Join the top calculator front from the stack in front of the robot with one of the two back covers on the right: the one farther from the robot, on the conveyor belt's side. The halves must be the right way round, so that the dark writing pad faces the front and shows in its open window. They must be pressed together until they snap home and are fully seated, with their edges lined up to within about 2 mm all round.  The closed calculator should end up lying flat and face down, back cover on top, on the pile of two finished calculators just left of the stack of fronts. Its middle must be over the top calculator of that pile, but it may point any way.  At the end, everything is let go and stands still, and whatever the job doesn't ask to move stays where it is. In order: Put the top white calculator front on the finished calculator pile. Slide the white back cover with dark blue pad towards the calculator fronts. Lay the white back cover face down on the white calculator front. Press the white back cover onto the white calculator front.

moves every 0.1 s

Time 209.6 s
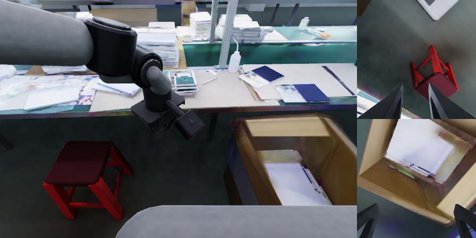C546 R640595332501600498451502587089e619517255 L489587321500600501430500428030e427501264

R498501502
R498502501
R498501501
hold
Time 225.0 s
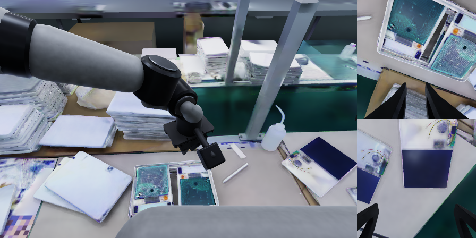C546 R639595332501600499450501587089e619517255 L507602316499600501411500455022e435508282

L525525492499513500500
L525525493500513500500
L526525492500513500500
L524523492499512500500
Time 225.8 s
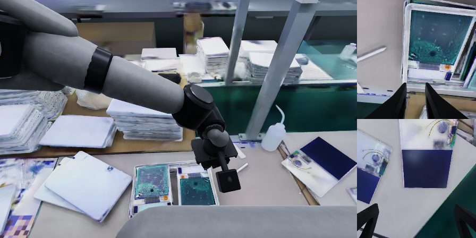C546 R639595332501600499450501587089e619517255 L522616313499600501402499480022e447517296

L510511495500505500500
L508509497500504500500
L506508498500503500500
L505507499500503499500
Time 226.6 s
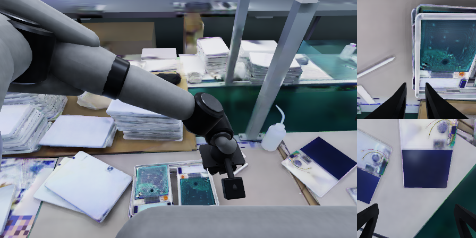C546 R639595332501600499450501587089e619517255 L527620311499600501401499488022e451521299

L502505500
L501503499
L500502500
L499502500
L499502500
L500502500
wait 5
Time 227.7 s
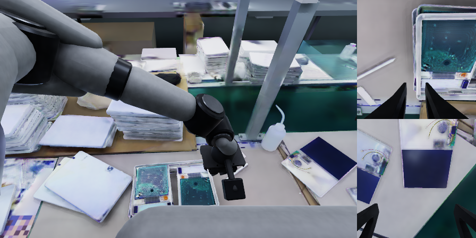C546 R639595332501600499450501587089e619517255 L527621311499600501401499489022e452522300

hold
L499512500
L498520500
L498522499
L501514500
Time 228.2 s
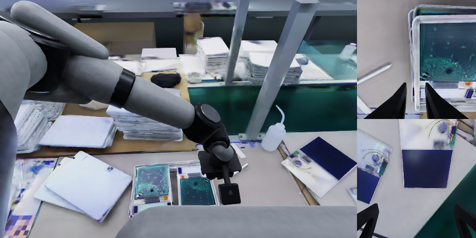C546 R639595332501600499450501587089e619517255 L526628311499600500400499490022e453526301

L501511501
L500510501
L500510501
L500508501
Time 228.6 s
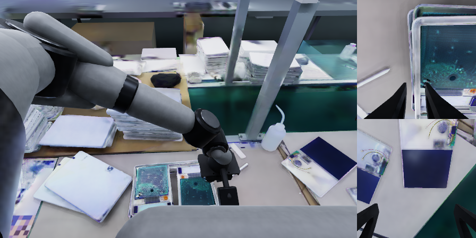C546 R639595332501600499450501587089e619517255 L527631311499600500400499491022e453528302

L501506501
L500506502
L500506502
L500507501
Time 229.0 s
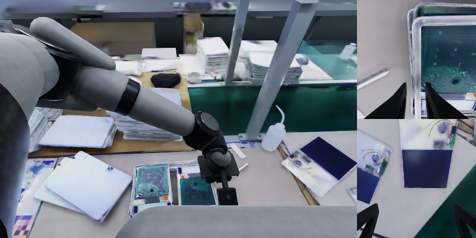C546 R639595332501600499450501587089e619517255 L527633311499600500400499490022e454529302

L500505501
L500503501
L500501502
hold
hold
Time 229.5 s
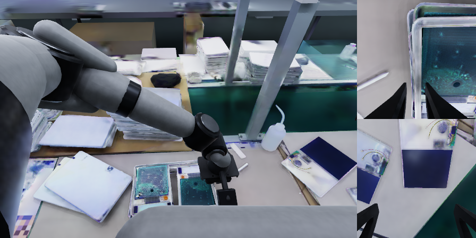C546 R639595332501600499450501587089e619517255 L527634311499600500400499490022e454530302

L500501501501499500478
L500501501501500500478
L500500500500500500493
hold
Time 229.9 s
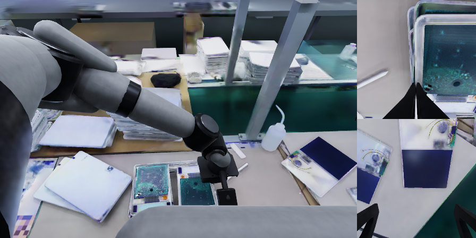C546 R639595332501600499450501587089e619517255 L526634311499600501401499490001e454530302

hold
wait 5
L501490499
L500479499
L500472500
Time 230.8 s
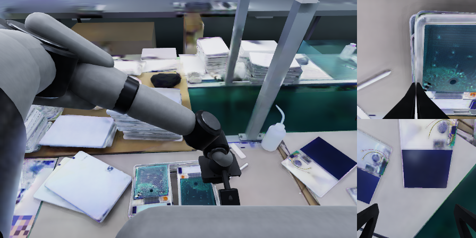C546 R639595332501600499450501587089e619517255 L527630310500600500401500490001e453527301

L499471505
L498484502
L498495501
L498501500
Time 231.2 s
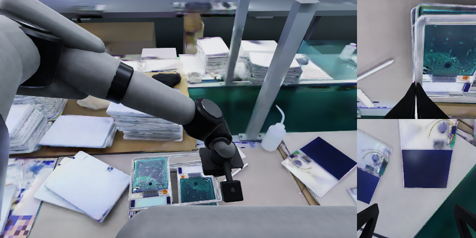C546 R639595332501600499450501587089e619517255 L527623311499600501401499490001e451523300

L499501499
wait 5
L485501504500494500499
L471501509500489500499
L476501510501490500499
L475501510501489500499
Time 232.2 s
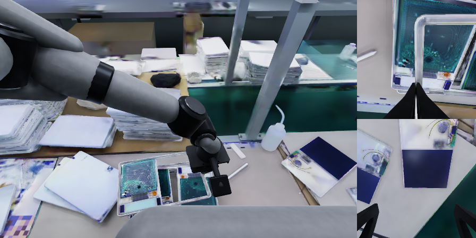C546 R639595332501600499450501587089e619517255 L518623314499600500402499478001e445521296

L472500508500488499499
L468501510500487500499
L467502513501486501499
L467501513501486500499
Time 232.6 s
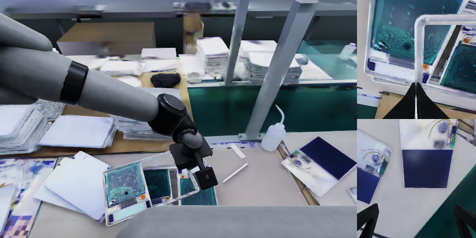C546 R639595332501600499450501587089e619517255 L506623317499600500408499462001e439519291

L469501510501488500499
L468501511501487500499
L467500512501486500499
L468501511501487500499
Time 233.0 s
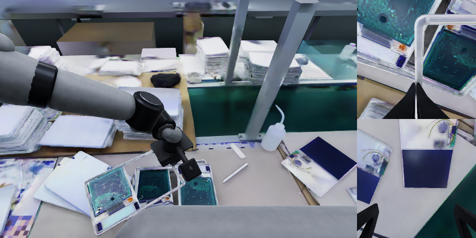C546 R639595332501600499450501587089e619517255 L495623320499600499415499448001e433517285

L467501512501486500499
L465501513501485500499
L467502512501487501499
L467502512501487501499
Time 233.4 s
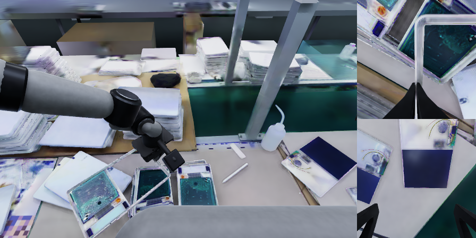C546 R639595332501600499450501587089e619517255 L482623324499600499425499433001e428516280

L466501512501486500499
L467501512501486500499
L467501512501486500499
L467501513501486500499
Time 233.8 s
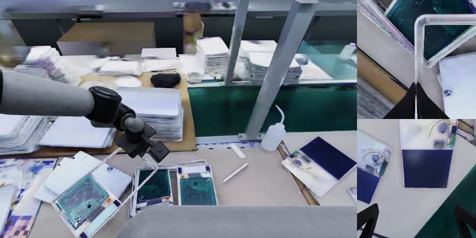C546 R639595332501600499450501587089e619517255 L468623328499600498440498420001e425515275

L468502512501487500499
L467502512501487500499
L467501512501486500499
L468501512501487501499
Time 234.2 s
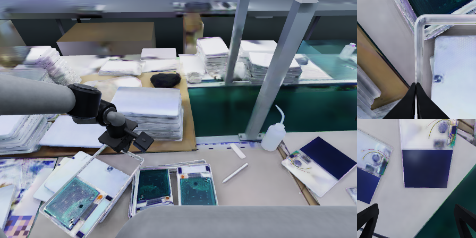C546 R639595332501600499450501587089e619517255 L455623332499600499456498410001e422515271

L468502511501487501499e493506493
L466503511501486500499e493508494
L468504507500487501499
L471512505499489501499
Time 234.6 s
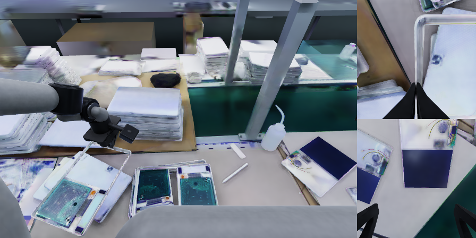C546 R639595332501600499450501587089e619517255 L443624336499600500473499404001e420517270

L475517508500490500499
L483524506500493500499
L495527501
L502524500
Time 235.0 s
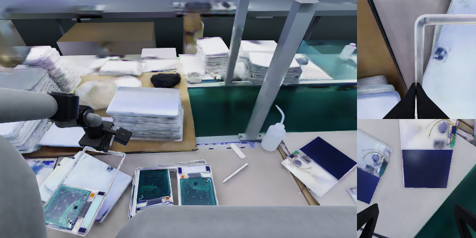C546 R639595332501600499450501587089e619517255 L437632337500600498481498402001e420522272

L502514502
L498511504
L498510505
L499510504
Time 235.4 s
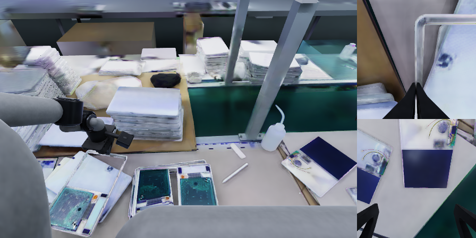C546 R639595332501600499450501587089e619517255 L437636337500600498481498402001e420525274

L500511501
L499508503
L499506503
L499506504
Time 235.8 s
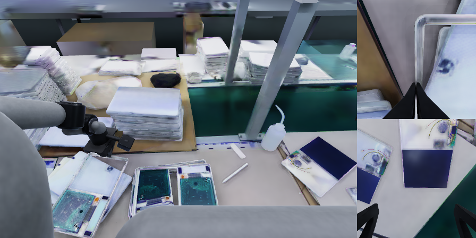C546 R639595332501600499450501587089e619517255 L437639337500600498481498402001e421526275

L499507503
L499507503
L499505503
L499502504
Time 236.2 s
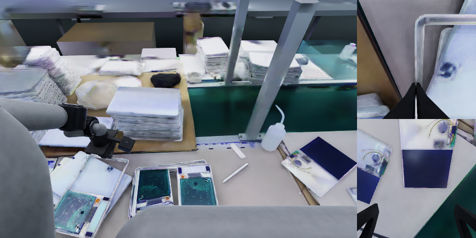C546 R639595332501600499450501587089e619517255 L437641337500600498481498402001e421528276

L499501504
L499501504
L498501503
L498501503
L499501502
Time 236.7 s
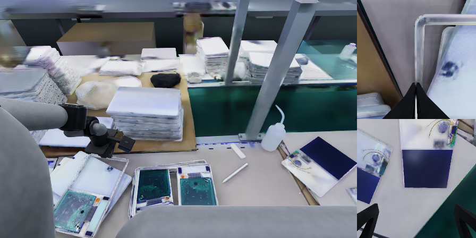C546 R639595332501600499450501587089e619517255 L437641337500600499481499402001e421528276

hold
hold
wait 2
L500501500500500500519
L500501500500500500519
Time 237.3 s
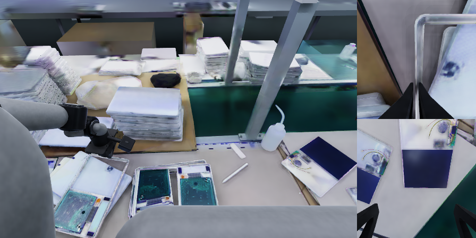C546 R639595332501600499450501587089e619517255 L437641338500600499481499402012e421528276

L500501500500500500514
hold
hold
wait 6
R502505502500505501500 L500486500
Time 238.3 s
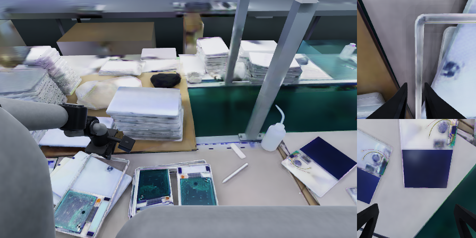C546 R639595333501600499451501587089e619518255 L437641338500600499480499402020e421527276

R503508504500511502500 L501471499
R503508505500512503500 L501467500
R504510502498512503500 L506471494501503501500
R504510503499513503500 L516476484500507500500
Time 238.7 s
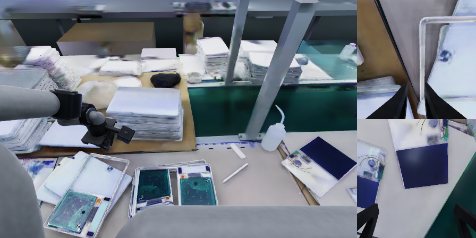C546 R641597335497600500466499594089e620519256 L440628337500600501477501403020e420520271

R503511503499512503500 L521479479499509500500
R504511502498512503500 L520479481499510500520
R504511501498512503500 L522479482500510500520
R503511502499512503500 L524482480500511500511
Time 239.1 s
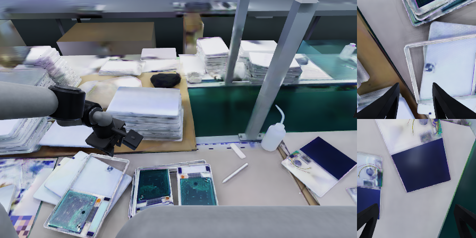C546 R642599337494600501482498598089e620521257 L450621330500600501463500407039e420514266

R502509500499508502500 L516489485499507500500
R502510500499508502500 L515488486499507500500
R503511501498511503500 L519486481499509501500
R504512501498512503500 L527483477499511500500
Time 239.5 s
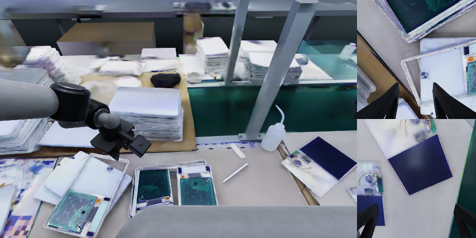C546 R643602339491600501495498600089e620523257 L458615323499600500452500412039e420511262

R502509500499507502500 L517489486500507500500
R502508501499508502500 L515489486500507500500
R503510502499511503500 L519486481499509500500
R503511502499512503500 L527483477499512500500
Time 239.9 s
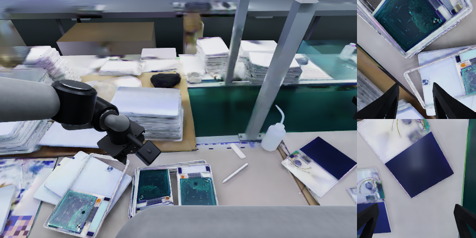C546 R644604340489599502506499600089e620525258 L465611318499600500444500417039e421508259

R502509500499508502500 L516488487500507500500
R502509500499508503500 L515489485499507500500
R503510502499511503500 L519487480499509500500
R503512502498512503500 L528483476499512500500
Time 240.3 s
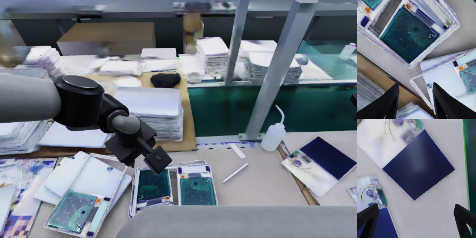C546 R645607341486599503521500598089e621527259 L474604311499600501432500426039e421505255

R501509501499507503500 L516489485500507500500
R502511502499510503500 L505497494
R505512504499516504500 L499501497
R504514506499519505500 L499501497
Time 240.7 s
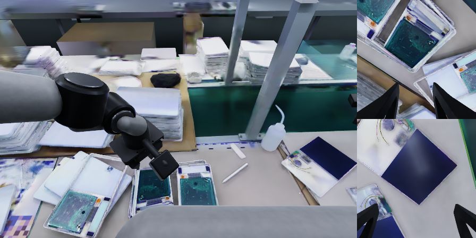C546 R646610342483598504535502594089e621530260 L477602309499600501429500429039e422504254

R504514506499519504500 L499502497
R504514507499518504500 L499502497
R504513508500518505500 L499501497e505495501
R504512509500518505500 Le506494501
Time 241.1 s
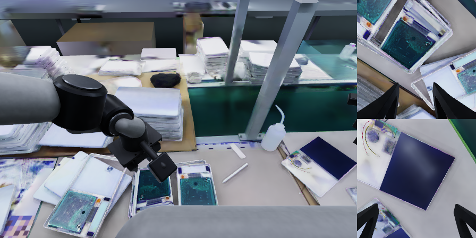C546 R648616344478597507561508579089e620536264 L476602307499600500430499429039e422503253

R505513508500518504500 L501499502
R503512508500517504500 L502500501
R503510507500514503500
R503508507501511502500
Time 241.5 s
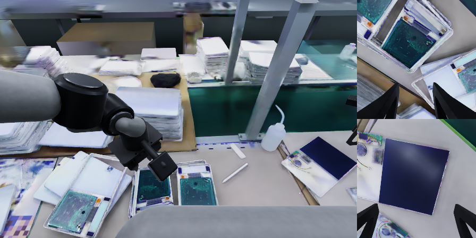C546 R649621346476596511576512564089e620541266 L477602308499600500429500429039e423503254

R502504505501507501500 L500502499
R502502504501506502500
R503502505501507502500
R503504505500508501500 Le505496502
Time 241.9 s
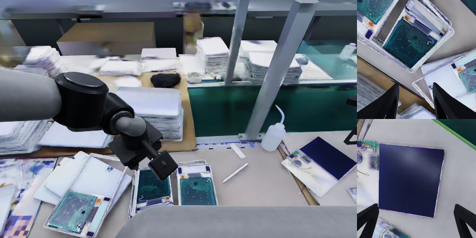C546 R650623346475596513581514557089e619543268 L477602308499600500430500429039e423502254

R502504505500508501500 Le505495502
R503503505501507501500
R504501504501505501500
R502500503
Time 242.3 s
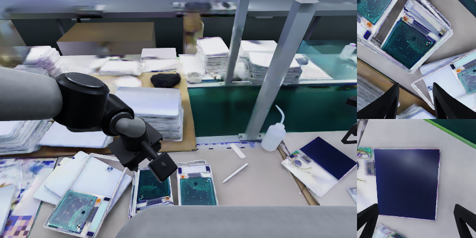C546 R651624348475596515585515551089e618544269 L477602307499600500430499429039e424501254

R500499502
R501499502
hold
R501499502
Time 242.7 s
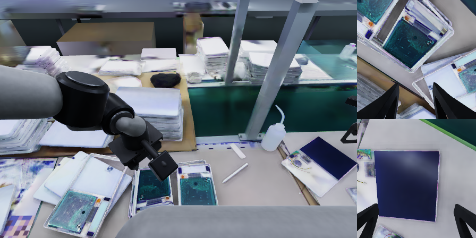C546 R651624348474595515585515550089e618545270 L477602308499600501429500429039e424501254

hold
hold
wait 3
R500515499
R500529499
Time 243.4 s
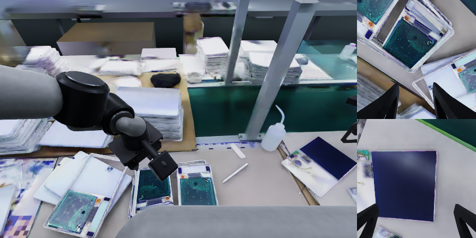C546 R652625349475595516586514549089e618546270 L477602308499600501429500429039e424501254

R498537498
R496539496
R496530496
R498522499
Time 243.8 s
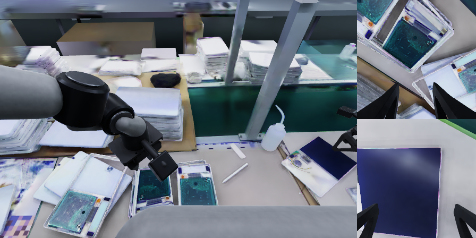C546 R651637348474595516586515550089e615553273 L477602308499600501430500429039e424501254

R500518500
R499518499
R497516499
R497514498
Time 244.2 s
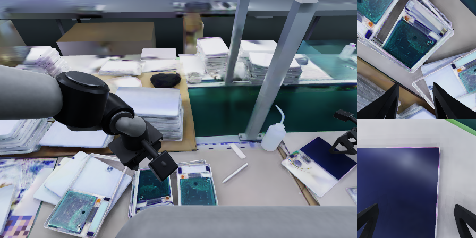C546 R651642349475595516586514550089e614556275 L477602308499600500430500429039e424501254

R499512498
R500510498
R498510498
R498510499
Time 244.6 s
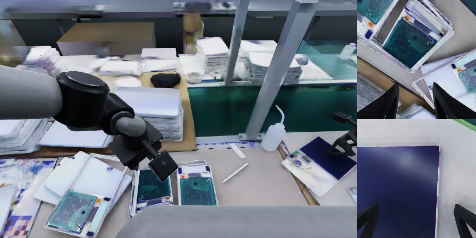C546 R652644349475595516586514549089e613558276 L477602308499600500430500429039e424501254

R498511498
R498508498
R498505499
R499504498
